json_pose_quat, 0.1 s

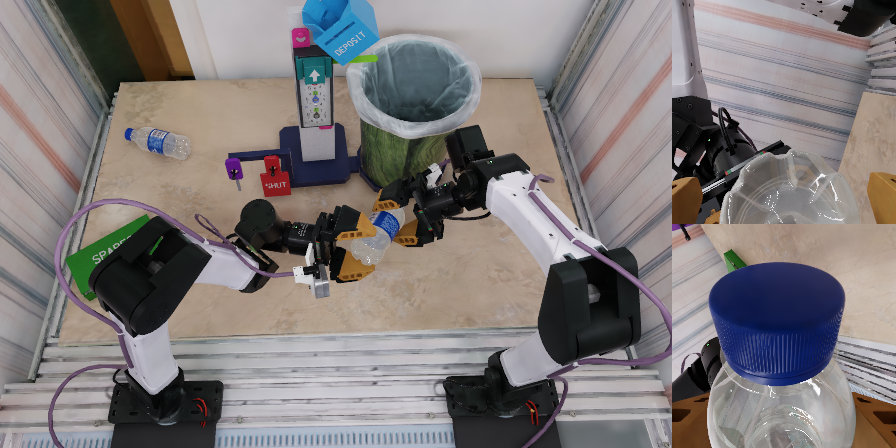R 269 -98 200, -2 84 -54, -49 -48 -73, 56. L 203 -63 221, -23 -97 9, -26 -3 -97, 79. Camera -168 -5 967, 49 0 -87, -2 -100 -1
{"right": {"position": [0.269, -0.098, 0.200], "rotation": [0.460, -0.851, 0.217, 0.129], "gripper": 0.056}, "left": {"position": [0.203, -0.063, 0.221], "rotation": [0.175, 0.004, -0.676, 0.716], "gripper": 0.079}}

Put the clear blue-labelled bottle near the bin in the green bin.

{"right": {"rotation": [0.461, -0.851, 0.217, 0.129], "gripper": 0.050}, "left": {"position": [0.213, -0.067, 0.215], "rotation": [0.162, 0.016, -0.676, 0.719], "gripper": 0.073}}
